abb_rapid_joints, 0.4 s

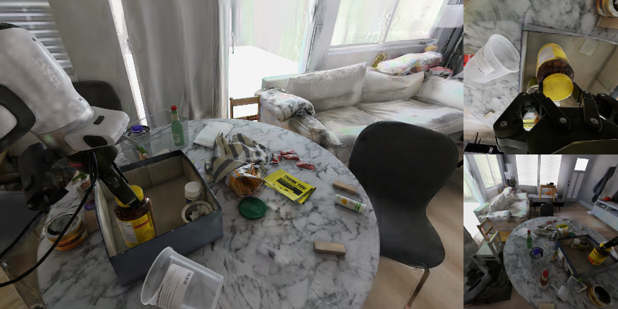R joints 0 -25 -19 -164 -15 155 8, 396 -115 187, 24 -6 -97, 26 97 1, 56. Camera 230 -506 551, 67 47 -57, 57 -82 0
MoveAbsJ [-0.3,-25.4,-19.3,-163.5,-14.9,155.3,8.3], vmax, fine, tool0;
g_MoveTo 55.8;

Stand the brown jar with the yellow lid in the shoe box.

MoveAbsJ [-1.7,-23.1,-18.7,-166.1,-16.7,161.1,9.5], vmax, fine, tool0;
g_MoveTo 15.7;
